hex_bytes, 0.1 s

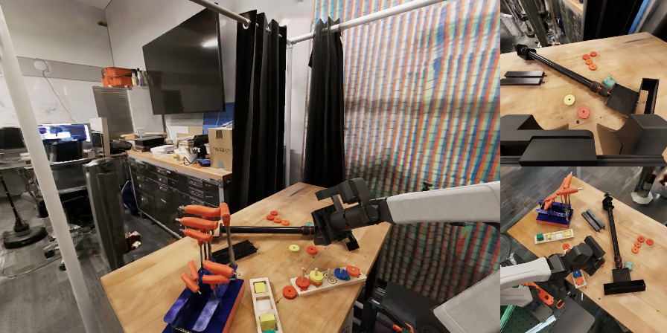R 228 397 577, -40 59 70, 87 0 50, 57. Camera 470, -1 24 97, 100 2 0

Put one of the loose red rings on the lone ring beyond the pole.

7D880284E8007F37FC3B5
